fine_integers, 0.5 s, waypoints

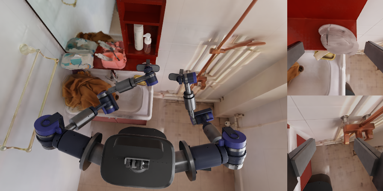R 562 -266 81, 51 -21 -84, -13 -98 16, 57. L 615 0 97, 55 2 -83, 4 -100 0, 90. Camera -16 -10 1198, 33 2 -94, 9 -100 1
56248,-26560,8103,28368,-1292,8027,5688,61530,-18,9683,-29951,-672,-9083,8975

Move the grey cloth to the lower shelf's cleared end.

56251,-26569,8105,28365,-1295,8028,5620,56094,1809,14500,-29541,13,-10545,9000
